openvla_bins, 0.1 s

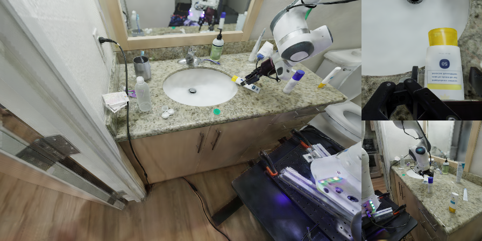R 349 -217 791, -50 24 83, 59 -61 53, 70. Camera 495, 3 -63 -78

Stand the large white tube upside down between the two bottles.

128 128 128 128 128 128 204
